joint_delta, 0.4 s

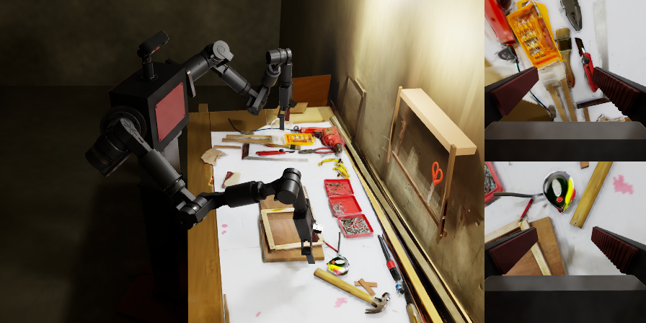R joints -42 72 111 -66 21 102 -2, 697 -292 81, 24 14 -96, 13 -98 -11, 86. L joints 50 71 -96 -114 -49 143 -50, 376 464 120, 2 -2 -100, 1 -100 2, 86. Camera 862 -1473 1265, -28 78 -56, 94 34 0

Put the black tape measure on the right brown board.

R600541449661423370440500
